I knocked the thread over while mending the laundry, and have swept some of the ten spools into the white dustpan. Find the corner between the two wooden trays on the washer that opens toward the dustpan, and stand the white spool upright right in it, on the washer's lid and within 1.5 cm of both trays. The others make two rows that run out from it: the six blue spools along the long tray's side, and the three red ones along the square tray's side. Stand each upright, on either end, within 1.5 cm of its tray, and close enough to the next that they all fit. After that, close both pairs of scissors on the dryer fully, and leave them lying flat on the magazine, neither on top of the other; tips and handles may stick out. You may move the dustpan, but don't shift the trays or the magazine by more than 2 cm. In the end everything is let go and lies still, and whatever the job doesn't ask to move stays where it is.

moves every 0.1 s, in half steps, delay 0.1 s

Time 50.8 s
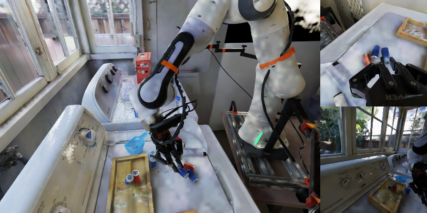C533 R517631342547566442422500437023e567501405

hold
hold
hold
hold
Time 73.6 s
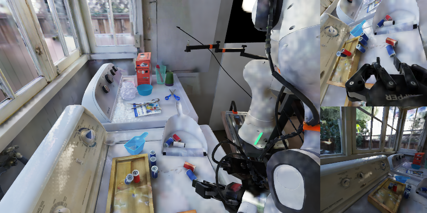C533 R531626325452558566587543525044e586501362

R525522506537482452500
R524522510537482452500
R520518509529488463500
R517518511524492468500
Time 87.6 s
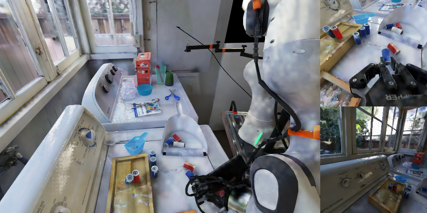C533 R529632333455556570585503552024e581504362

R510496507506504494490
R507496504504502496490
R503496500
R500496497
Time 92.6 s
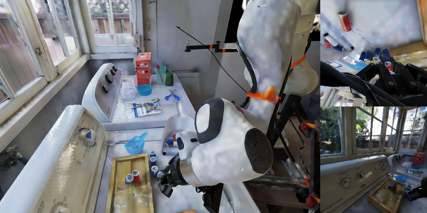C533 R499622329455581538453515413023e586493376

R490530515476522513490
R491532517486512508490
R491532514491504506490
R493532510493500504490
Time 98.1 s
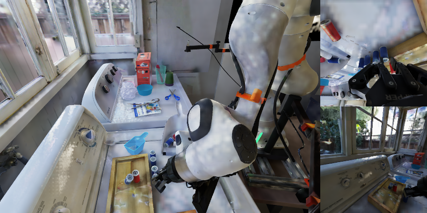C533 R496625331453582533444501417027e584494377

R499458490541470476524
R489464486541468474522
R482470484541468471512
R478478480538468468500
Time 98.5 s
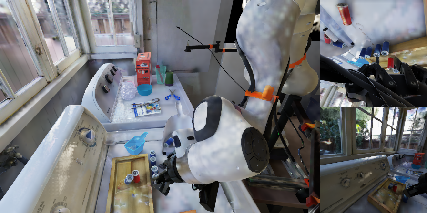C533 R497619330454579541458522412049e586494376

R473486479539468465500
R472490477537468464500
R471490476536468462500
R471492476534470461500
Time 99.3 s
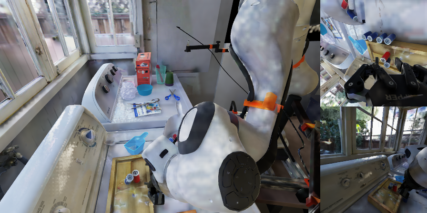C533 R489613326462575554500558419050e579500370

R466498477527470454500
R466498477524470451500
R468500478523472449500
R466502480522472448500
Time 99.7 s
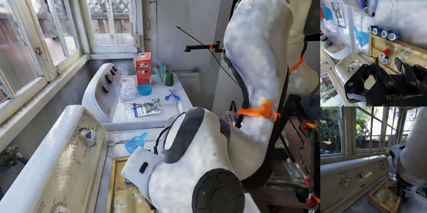C533 R484612324467574559524567429050e575506366

R468504481519472448500
R468508481516472448500
R469508483515472446500
R470510487513474445500
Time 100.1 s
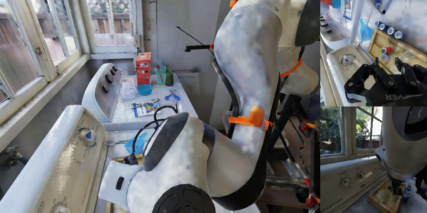C533 R480611322473574562548566443050e570512363

R472512488510474445500
R479512490506482458500
R483514491503484458500
R487514496502482456500
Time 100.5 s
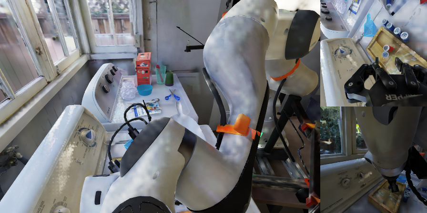C533 R476612321480574564568558454050e565519360

R490512496500484460500
R492516500500486460500
R493518504500486460500
R496518504499488465500
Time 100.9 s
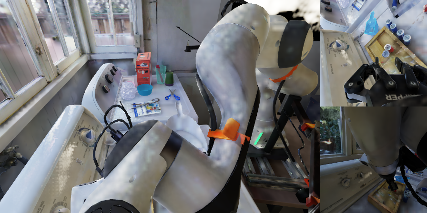C533 R474613321486575565580547463050e563524359

R497514503497492475500
R500510500496498482500
R504506499496500487500
R504502499496502487500
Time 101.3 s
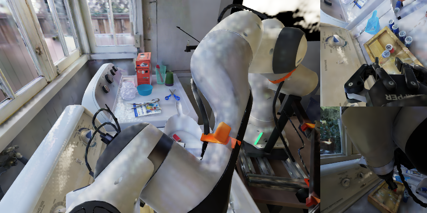C533 R473614321489575565585541467050e561528359

R506502500497502489500
R501502501497502491500
R499504501497502494500
R500504500
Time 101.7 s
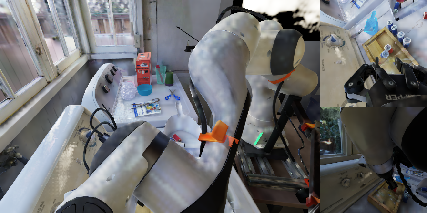C533 R474614321492576564587537466050e560529359

hold
hold
hold
hold
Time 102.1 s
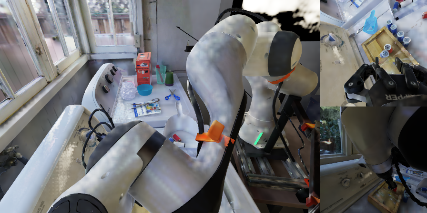C533 R474615321494577564587535465050e559530359

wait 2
R500510511497502491493
R498524524492504480493
R497538534492504483494
R493548538493504487500
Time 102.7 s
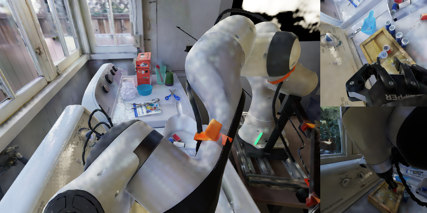C533 R475616323498578563588531464043e559530360

R494540528494502494500
R497534514
R499528507
R500522503
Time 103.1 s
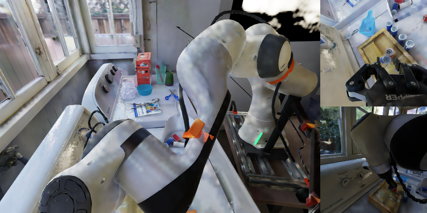C533 R474621328503578562588527461043e557532362

R500518503
R499514504
R497510503
R497508503
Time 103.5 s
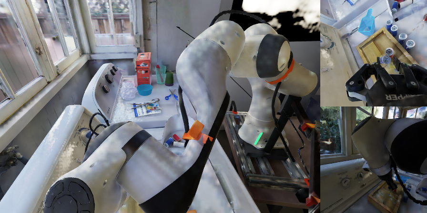C533 R474623328503579562589526462043e556532362

R497508500
R497506500
R500504503
R501498504499498501460
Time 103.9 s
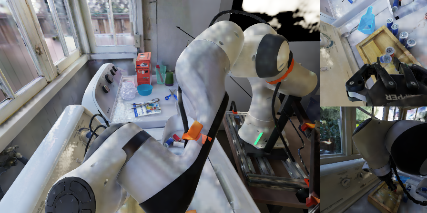C533 R473624328503579561589526462043e556532363

R503494503500500503460
R503494500501500501460
R503496500501500501469
R500498500501500501476
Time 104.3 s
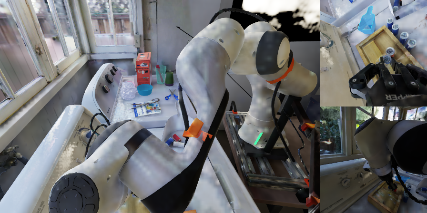C533 R474624328502580560589526463025e556530363

R500502500501500501476
R497502500501500501476
hold
hold
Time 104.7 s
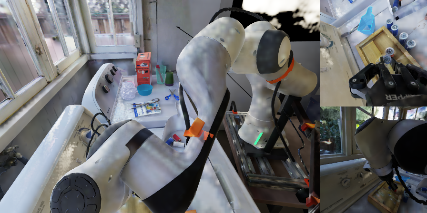C533 R474624328502580560589526463025e557530363

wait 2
R497478494
R496458490
R496458490
R499464496
R503476500
R504488504
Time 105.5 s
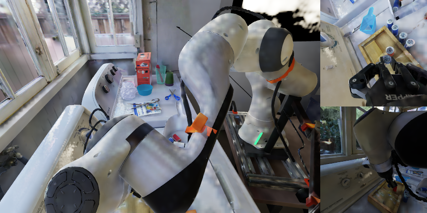C533 R473620326500580559588528462025e557528363

R506492506504500496490
R506492506504500496490
R503492503
R500494500
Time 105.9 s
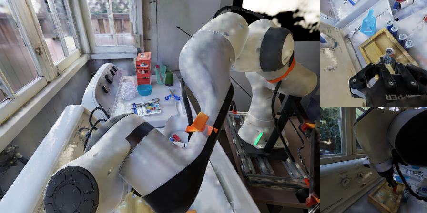C533 R474619327501580560588528462025e558528363

hold
hold
R497506500
R497508500
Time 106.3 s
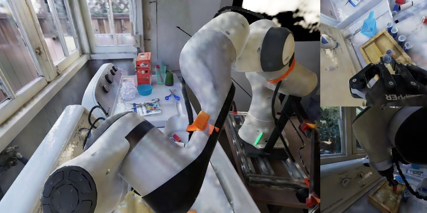C533 R474617327501579561589527463025e558528363

R499506499
R499504499
hold
hold
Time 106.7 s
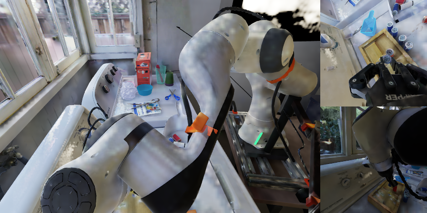C533 R474618327501579561589527463025e557529363

hold
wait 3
R507464496496492496490
R514426492494482491490
R527408488492470489490
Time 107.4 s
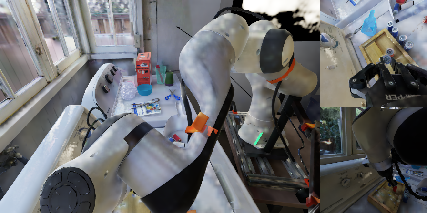C533 R473617327501580561590526465025e558528363

R541404488489460486490
R557422492489454483490
R564444499489450483490
R565468503489448486490
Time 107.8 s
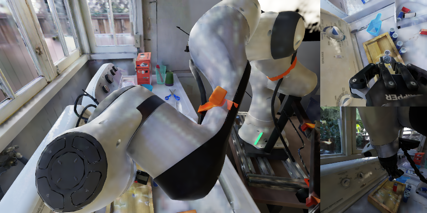C533 R476604323495582557597518482025e562519366

R568484506489448486490
R568496509490446487490
R569500511492446489490
R569508511493444490490
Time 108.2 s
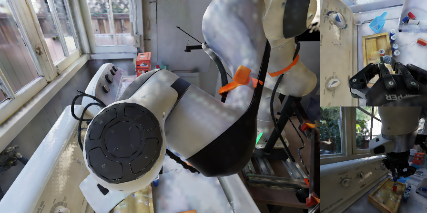C533 R483601321489585551599509507025e568509371

R569512511493444493490
R568520512494444494490
R565524515496442496490
R561534516499442496490
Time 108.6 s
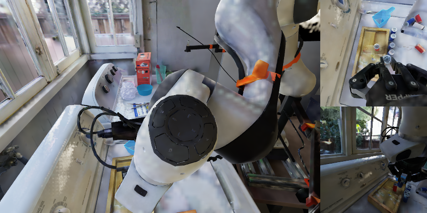C533 R490604320481588545594503533025e574501376

R558542516500442497490
R554556517500442497490
R548568517500442500490
R537548517499458501490
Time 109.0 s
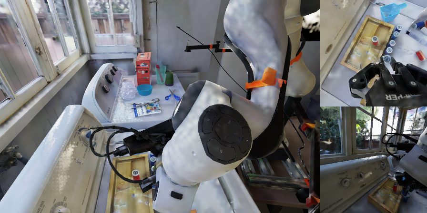C533 R497612320473588539582500557025e578497379

R530548519499470501490
R521542516499478501490
R514540511497480503490
R513540507496484501490
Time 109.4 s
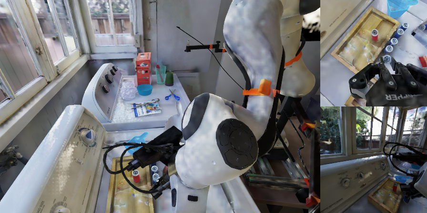C533 R499620322468588536573498569025e578496380

R511530503494488500490
R507528504494492500490
R503524506494494500490
R500522506494494500490
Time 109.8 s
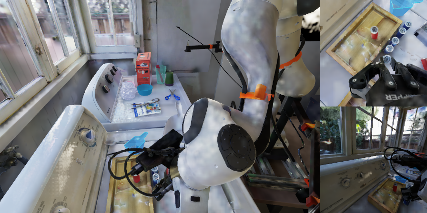C533 R500624324467587535570498572025e577497380

R501520504494496500490
R501520504493496501490
R501520504494496503490
R503518503494496503490
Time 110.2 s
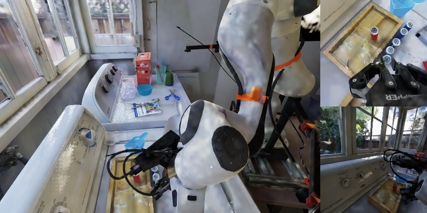C533 R498627325467587535569497572025e576498380

R504516501493496501490
R507516499493498501490
R509512497493498501490
R509510497493498501490
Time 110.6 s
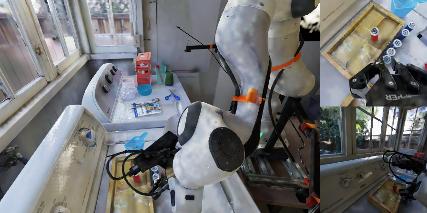C533 R497628326466587535569497573025e575498380

R510508496493498501490
R510508496493498501490
R510508496493498501490
R510506496493498501490
R510506499
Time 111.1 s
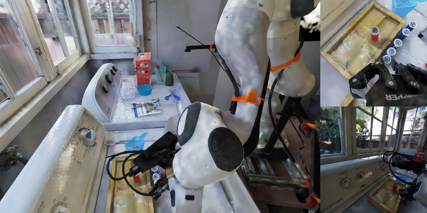C533 R498629326466588534568498573025e575498381

R508502500
R507496499
R506494500
R504494501
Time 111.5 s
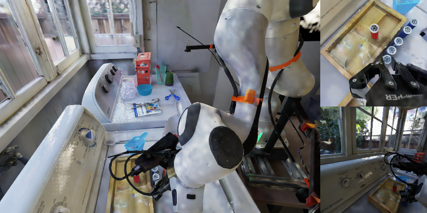C533 R498630326466588532568499573025e575498381

R501494501
R500494503
R499494501
hold
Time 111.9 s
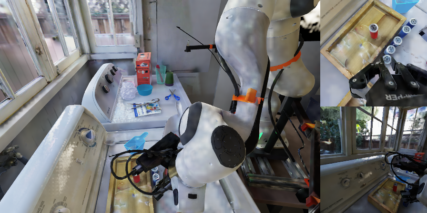C533 R499630326466588532568500573025e575498381

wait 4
R499506499
R497508500
R497508500
R497508500
R496508499500500500514
